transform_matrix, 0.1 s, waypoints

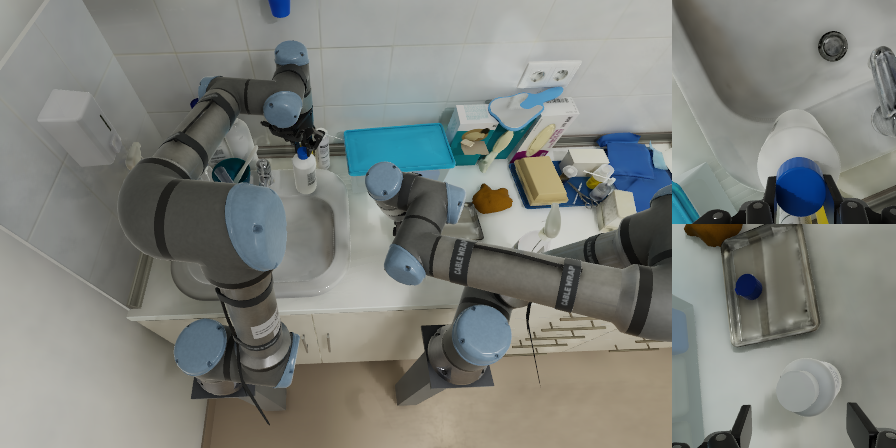R 335 -189 165, 28 -31 -91, -94 12 -33, 67. L 550 87 214, 0 0 -100, 41 91 0, 35. Camera -195 12 1015, 52 -1 -85, -4 -100 -1
right matrix: -0.212 -0.937 0.277 0.335 -0.942 0.120 -0.314 -0.189 0.261 -0.327 -0.908 0.165; gripper: 0.067
left matrix: -0.914 0.406 0.003 0.550 0.406 0.914 0.000 0.087 -0.002 0.001 -1.000 0.214; gripper: 0.035

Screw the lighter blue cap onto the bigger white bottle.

right matrix: -0.264 -0.933 0.244 0.353 -0.936 0.188 -0.297 -0.211 0.231 -0.307 -0.923 0.170
left matrix: -0.906 0.423 0.002 0.570 0.423 0.906 0.000 0.106 -0.001 0.001 -1.000 0.213; gripper: 0.000
